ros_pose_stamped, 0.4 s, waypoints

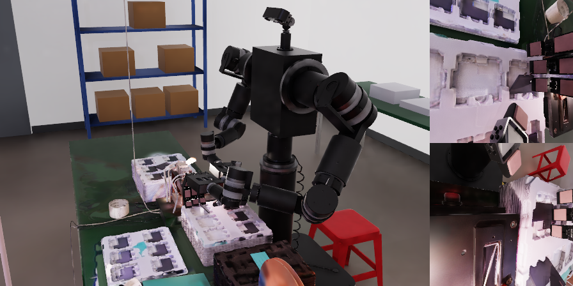R 218 18 87, -69 59 -41, 70 68 -20, 94, tips -33 88 163, 27 182 203, 16 209 181, 11 232 154. L 384 114 134, -70 -51 -50, -70 63 34, 53, tips -24 -98 157, -18 -152 165, -24 -171 139, -32 -190 113. Camera 906 1610 985, -32 -88 -34, -94 34 0
right_pose: {position: {x: 0.2176, y: 0.0176, z: 0.0871}, orientation: {x: -0.376, y: -0.751, z: -0.130, w: 0.527}}
right_gripper: {position: 0.0935}
right_thumb: {thumb_x: -0.0326, thumb_y: 0.0883, thumb_z: 0.1631}
right_index: {index_x: 0.0274, index_y: 0.1823, index_z: 0.2033}
right_middle: {middle_x: 0.0164, middle_y: 0.2092, middle_z: 0.1809}
right_ring: {ring_x: 0.0115, ring_y: 0.2315, ring_z: 0.1540}
left_pose: {position: {x: 0.3843, y: 0.1135, z: 0.1343}, orientation: {x: 0.427, y: -0.752, z: 0.059, w: 0.498}}
left_gripper: {position: 0.0533}
left_thumb: {thumb_x: -0.0243, thumb_y: -0.0978, thumb_z: 0.1571}
left_index: {index_x: -0.0177, index_y: -0.1520, index_z: 0.1648}
left_middle: {middle_x: -0.0240, middle_y: -0.1715, middle_z: 0.1389}
left_ring: {ring_x: -0.0318, ring_y: -0.1904, ring_z: 0.1130}

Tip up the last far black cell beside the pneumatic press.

right_pose: {position: {x: 0.2178, y: 0.0176, z: 0.0871}, orientation: {x: -0.376, y: -0.751, z: -0.130, w: 0.527}}
right_thumb: {thumb_x: -0.0322, thumb_y: 0.0886, thumb_z: 0.1629}
right_index: {index_x: 0.0271, index_y: 0.1821, index_z: 0.2031}
right_middle: {middle_x: 0.0167, middle_y: 0.2091, middle_z: 0.1808}
right_ring: {ring_x: 0.0117, ring_y: 0.2323, ring_z: 0.1546}
left_pose: {position: {x: 0.3754, y: 0.1152, z: 0.1377}, orientation: {x: 0.428, y: -0.753, z: 0.061, w: 0.496}}
left_gripper: {position: 0.0525}
left_thumb: {thumb_x: -0.0250, thumb_y: -0.0976, thumb_z: 0.1572}
left_index: {index_x: -0.0177, index_y: -0.1517, index_z: 0.1645}
left_middle: {middle_x: -0.0261, middle_y: -0.1726, middle_z: 0.1400}
left_ring: {ring_x: -0.0314, ring_y: -0.1911, ring_z: 0.1134}
